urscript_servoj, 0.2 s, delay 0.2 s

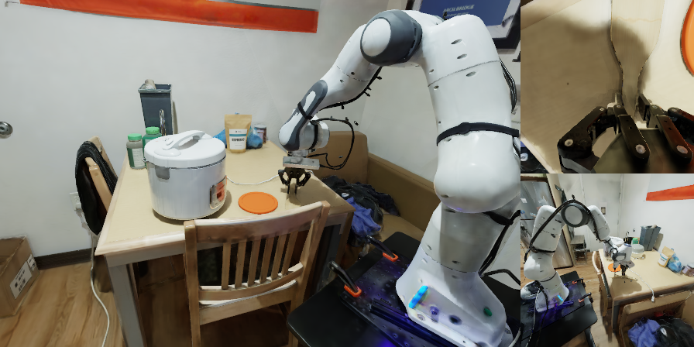R joints -6 31 -6 -120 7 150 26, 571 -117 15, 0 1 -100, 69 73 1, 23. Camera -56 621 521, 68 -60 -41, -64 -77 6
servoj([-0.1002, 0.5344, -0.1002, -2.0869, 0.1162, 2.6212, 0.4484])
rq_move(185)

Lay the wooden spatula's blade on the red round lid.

servoj([-0.0470, 0.4291, -0.1336, -2.0677, 0.0946, 2.4958, 0.6043])
rq_move(254)
